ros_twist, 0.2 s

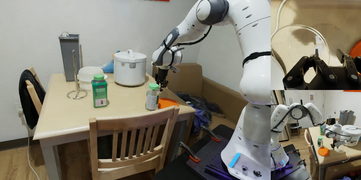R 631 -229 49, 11 -4 -99, -94 31 -12, 53. Camera -59 642 516, 67 -62 -41, -66 -75 6

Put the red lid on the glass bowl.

twist: {linear: {x: -0.008, y: 0.002, z: 0.064}, angular: {x: 0.00, y: 0.00, z: 0.00}}
gripper: {position: 0.070}
